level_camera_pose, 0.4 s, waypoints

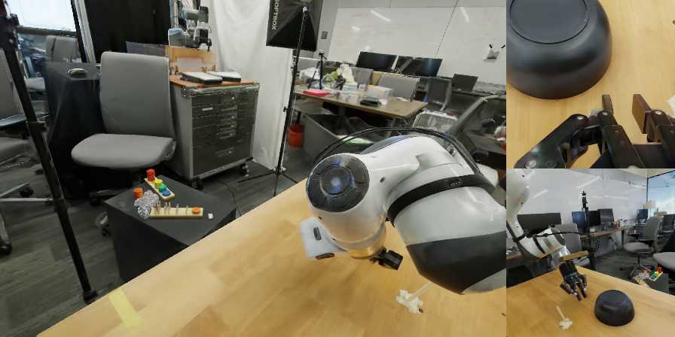R 281 380 390, 51 74 44, 71 -7 -70, 24. Camera 440, 4 45 89, 100 -9 0
R570595347551574544571493430024

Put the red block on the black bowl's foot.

R575585347547580537559502420068
